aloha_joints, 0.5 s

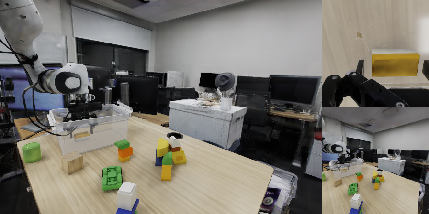R joints 7 13 9 -136 -3 150 -55, 486 142 23, 0 0 -100, -97 26 0, 87. Camera 135 -585 356, 79 57 -23, 59 -80 5
[0.122, 0.234, 0.157, -2.375, -0.059, 2.625, -0.966, 0.99]

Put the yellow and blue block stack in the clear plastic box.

[0.087, 0.059, 0.156, -2.346, -0.004, 2.424, -1.047, 0.99]
